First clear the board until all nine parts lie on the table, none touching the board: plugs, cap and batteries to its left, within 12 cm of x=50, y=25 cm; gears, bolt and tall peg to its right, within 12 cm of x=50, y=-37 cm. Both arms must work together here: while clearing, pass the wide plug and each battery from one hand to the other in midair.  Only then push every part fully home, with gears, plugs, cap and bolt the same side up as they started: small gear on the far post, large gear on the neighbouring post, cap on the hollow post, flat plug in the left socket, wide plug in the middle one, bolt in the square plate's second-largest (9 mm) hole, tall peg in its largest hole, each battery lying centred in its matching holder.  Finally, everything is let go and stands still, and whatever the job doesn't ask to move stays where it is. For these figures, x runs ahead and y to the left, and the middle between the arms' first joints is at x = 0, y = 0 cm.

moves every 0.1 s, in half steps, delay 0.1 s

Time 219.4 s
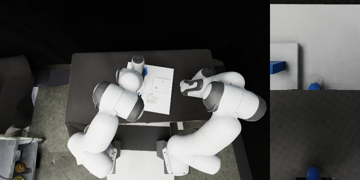C571 R610790352500600499598500481015e593646290 L506788376501600499519501598026e483657295

L500492502
L502492502
L502490500
L502492500
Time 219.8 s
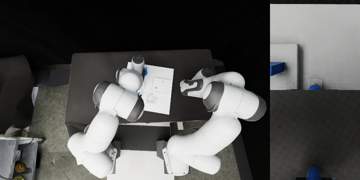C571 R610790352500600499598500481015e593646290 L506789376501600499520500598027e483657295

L500492500
R500482500 L498472500
R500462500 L496452500
R486440497 L490436497
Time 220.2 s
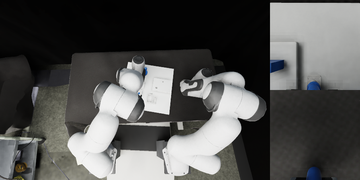C571 R610789352500600499598499481015e593645289 L507788376501600500520499598027e483657294

R474424494 L483428489
R447432487 L461438476
R425444480498502500490 L444454465494498502500
R409466475 L426472456494498502500
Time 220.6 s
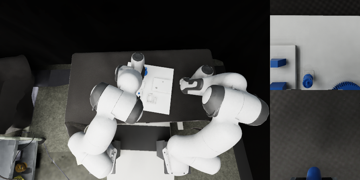C571 R606781353501600499598499482015e589640285 L506779378501600502520497598027e481652292

R399482474496502498490 L415484451494500502500
R395492476 L409488453
R425496482 L430490464
R429496482 L428488464
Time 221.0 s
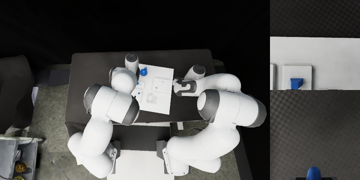C571 R592778350501600497598498481015e583637281 L495777373500600500518500598027e477648289

R431496484498500496490 L424488462
R419496481 L414490459
R433496486 L428490464
R427496486 L426488464500504500540
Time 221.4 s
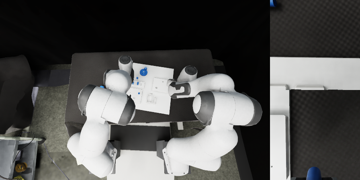C571 R583778348502600496598497481015e579636281 L486777370500600500518500598027e473645288

R423494483498500498490 L424488462500504500540
R413496483 L416488459500504498539
R431496486 L432488464498504498517
R427496486498500496490 L428488464498504498506
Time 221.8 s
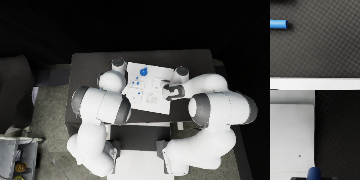C571 R569778346503600495598496481015e574635281 L474777366500600500518500598074e468642287

R425496486 L426486464
R415496483498500496490 L416488461
R431496486 L432490466
R429496486498498498490 L430488464
